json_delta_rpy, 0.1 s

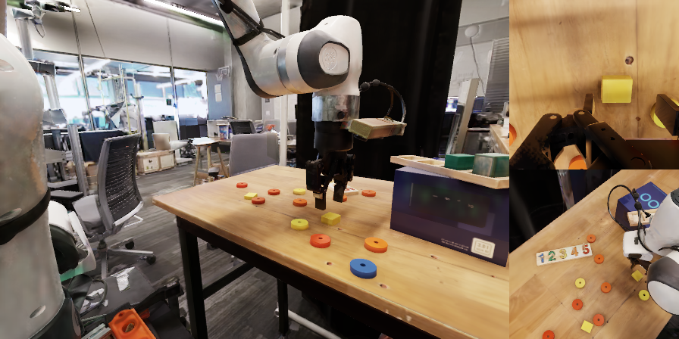R 506 -23 46, -1 0 -100, -100 0 1, 59. Camera 62 -304 232, 63 75 -21, 76 -65 -3

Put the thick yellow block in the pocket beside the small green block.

{"arm": {"position": {"x": -0.2, "y": -0.1, "z": -2.9}}}
